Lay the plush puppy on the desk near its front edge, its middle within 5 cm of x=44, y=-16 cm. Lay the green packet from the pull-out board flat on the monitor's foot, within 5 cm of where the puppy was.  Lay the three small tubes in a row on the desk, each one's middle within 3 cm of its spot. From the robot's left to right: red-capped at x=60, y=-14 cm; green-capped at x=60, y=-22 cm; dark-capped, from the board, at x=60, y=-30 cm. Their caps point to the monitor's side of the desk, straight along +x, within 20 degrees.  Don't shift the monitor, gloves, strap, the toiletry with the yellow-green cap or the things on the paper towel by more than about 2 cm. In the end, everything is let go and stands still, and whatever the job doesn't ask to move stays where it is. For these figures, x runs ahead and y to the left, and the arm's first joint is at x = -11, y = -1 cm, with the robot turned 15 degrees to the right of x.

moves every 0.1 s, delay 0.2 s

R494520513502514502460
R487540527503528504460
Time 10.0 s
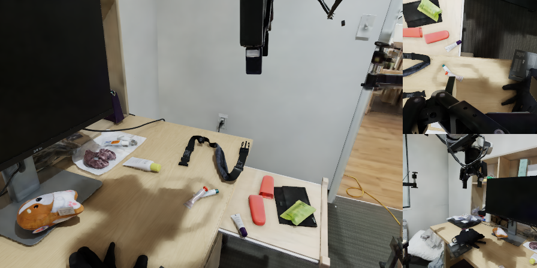C528 R526532354514599505471509405087e614445283

R483558539504540505461
R481568546503545505471
R479571548502548505481
R477570548502548505492
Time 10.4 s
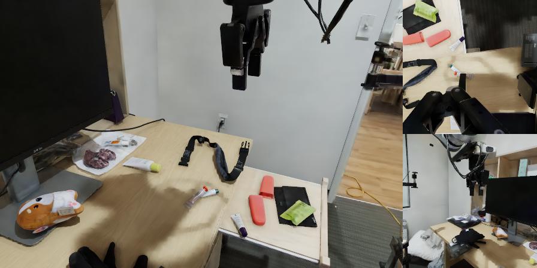C528 R523541361511599506447511416059e609445287

R475567548502549505500
R473565549502549505500
R472564549501549505500
R472565550501549505500
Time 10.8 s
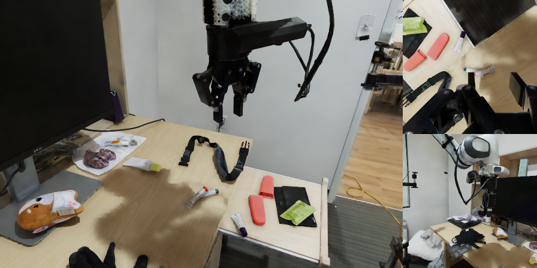C528 R519560372509599505417510445045e597447297

R472568548500549505500
R472570546500550505500
R473573541500550504500
R473576537500549504500
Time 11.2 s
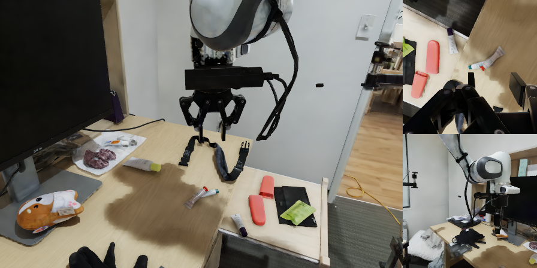C528 R512582386505600503400505497045e581455312

R473579529499549504500
R473580522499549503500
R479557515499535502500
R484533511500520501500
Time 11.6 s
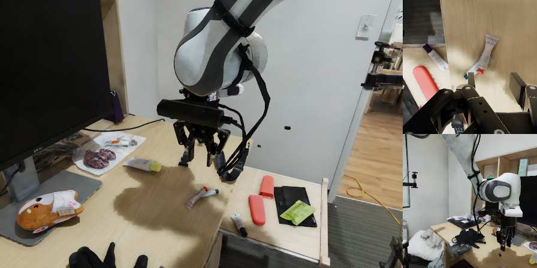C528 R506604394501600501411501546045e569467323

R489512509500510501500
R492498507500505501500
R494494506500503501500
R496495503
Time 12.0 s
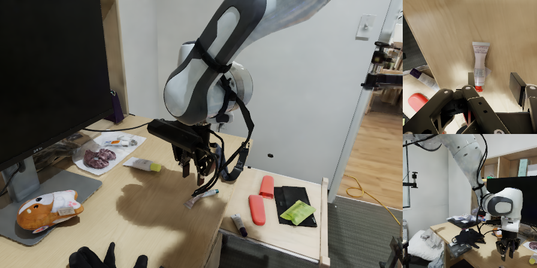C528 R503617396500600500423500564045e562477328

R498497501
hold
R501500497
R502501498
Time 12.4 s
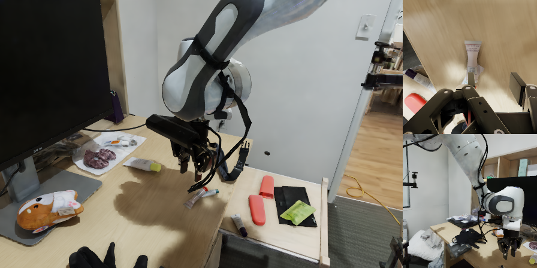C528 R501616398499600501424498565045e562477328

R501501499
hold
hold
hold
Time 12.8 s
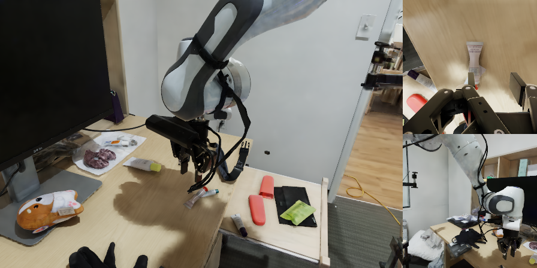C528 R502616397499600500424500565045e562477328

hold
R504509491500501500500
R508517483500502500500
R508517483
R507523487
R504524494
R502525498
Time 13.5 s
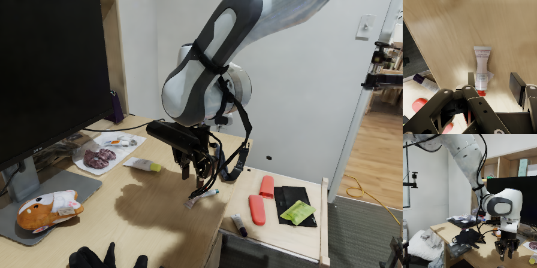C528 R503618395501600499425501566045e561477328

R501524499
R500521500502501501500
R498517500
R496514501
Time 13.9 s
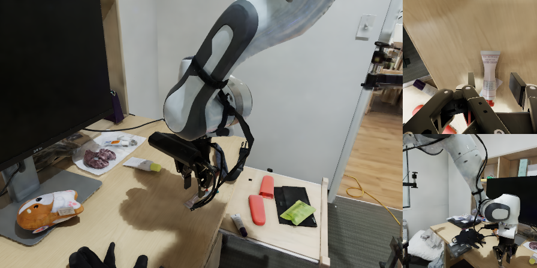C528 R505625393501600499426502567045e559480329

R495512502
R495512503502500502500
R495512503
R495512503
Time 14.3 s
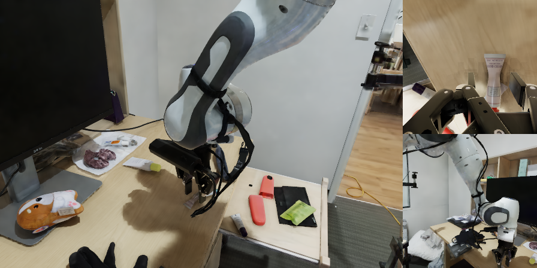C528 R505629392502600499426502567045e558482329

R495509502
R495507502
R495504502
R495503502
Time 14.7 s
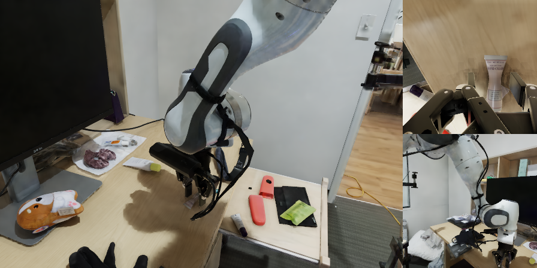C528 R505631393502600499426502567045e557484330

R495503502
R495503501
R496503501501500502460
R498502500501500501460
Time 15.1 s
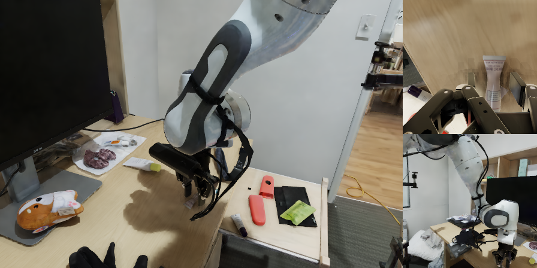C528 R505632393502600499426502567045e557484330

R500501500500500501460
R501500500500500501469
R501499500500500500476
R502499500500500500477
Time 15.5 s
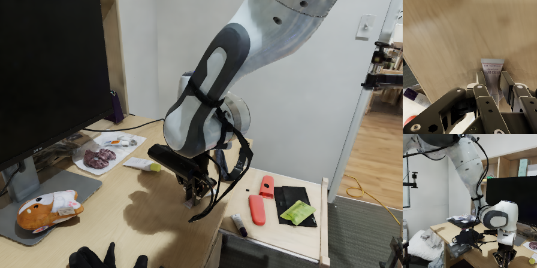C528 R504633393500600501426500567024e556485330

R502499499500500500478
hold
hold
hold
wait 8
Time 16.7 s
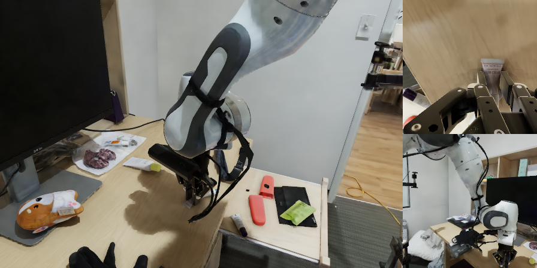C528 R504633393500600501426499567023e557485330

hold
R500489500
R500478501
R494467499499485500490
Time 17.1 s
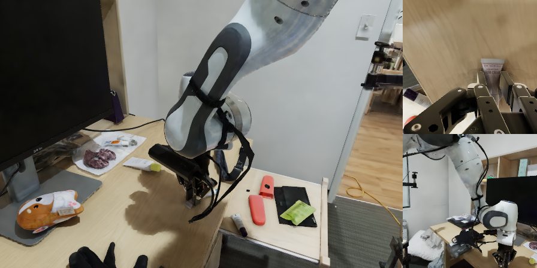C528 R504633393500600501426499567023e557484330

R489458496499471499490
R479459491499459499490
R472464488499454499490
R466475486499452499490
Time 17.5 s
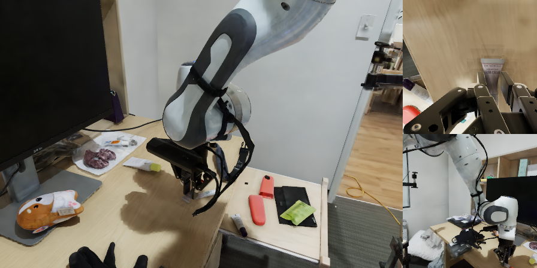C528 R501626393499600501416498555023e559481329

R462485486499452498490
R458493488500452498490
R456497490500452498490
R454501493500451498490
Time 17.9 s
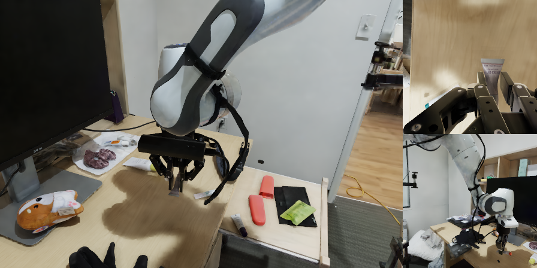C528 R493618387498600500401498517023e561477327

R454505495500451498490
R453508496500451498490
R452509496500452498490
R452514496500452498490
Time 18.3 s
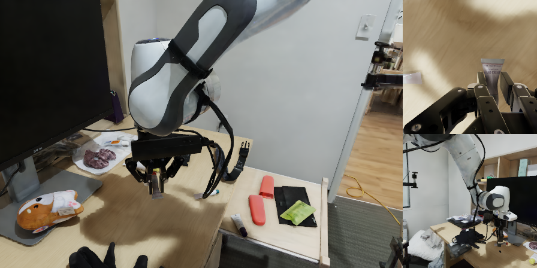C528 R481615381498600500405499468023e559479327

R452517496500452498490
R457528498500453499490
R462537501500454499490
R474544505500467499490
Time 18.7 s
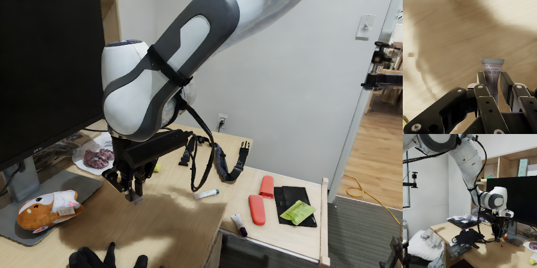C528 R467617375499600500436499423023e555486329

R483547509500481498490
R489538511500491499490
R490528511500495499490
R490516510501497500490
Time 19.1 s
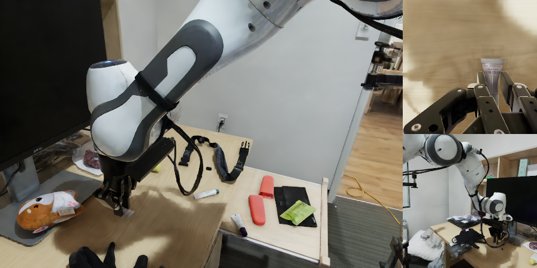C528 R461625373499600499462499407023e551494332

R490509510
R491505509
R492505508
R493506507
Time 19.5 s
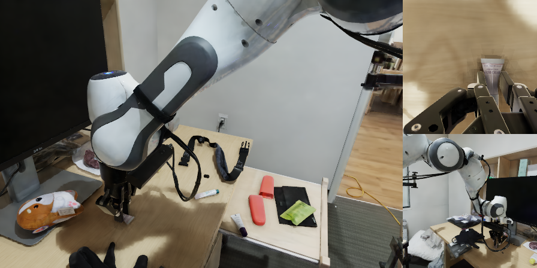C528 R460631374500600498464498407023e550499333

R494507506
R495506505
R496505504
R497503502
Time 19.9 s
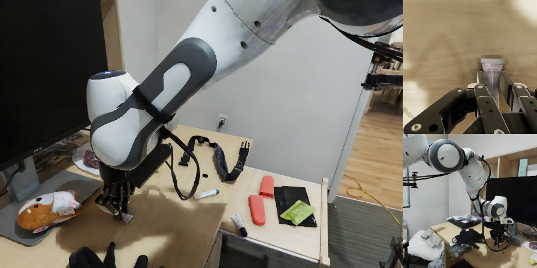C528 R460631375499600499465499406023e550500333

hold
hold
R500497499
R502498500
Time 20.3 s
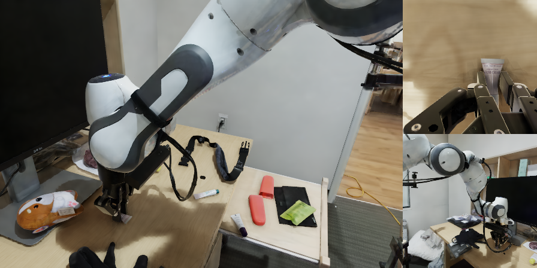C528 R458633376499600499466499406023e549502333

R503498500
R503499500
R503499500
R503499500
R503499500
R502499499
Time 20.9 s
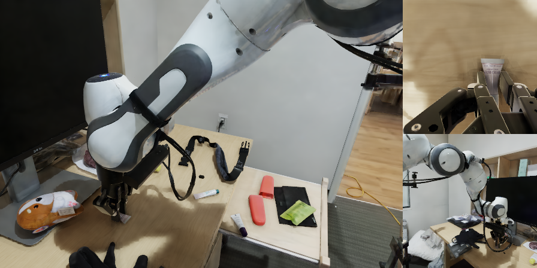C528 R458632376499600499466499406023e549503333

R502499499
R502499498
R502499498
R502498498
R501498499
R501498499
R501498500
hold
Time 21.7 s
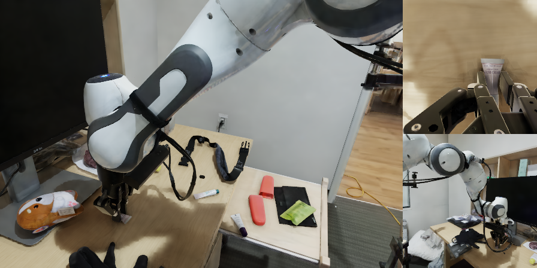C528 R458632376500600500466500406023e549502333

hold
hold
hold
hold
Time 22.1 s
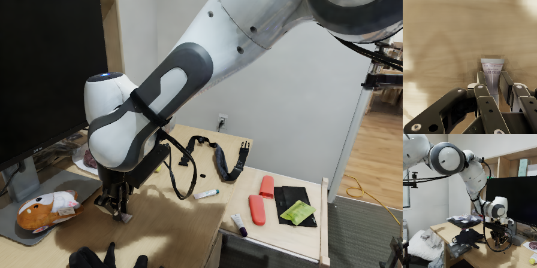C528 R459632376500600500466500406023e549502333

R499500500500500500523
R499499500500500500523
R499489500500500500523
R499480500500500500514
